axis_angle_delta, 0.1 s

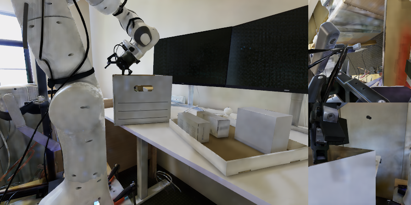R 217 437 264, -62 43 -66, 63 -23 -74, 88. Camera -53 -432 267, 54 82 -19, 84 -54 1

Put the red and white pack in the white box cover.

position: -1.6 1.1 -1.0; rotation: 0.54 -0.25 -0.81 1.5
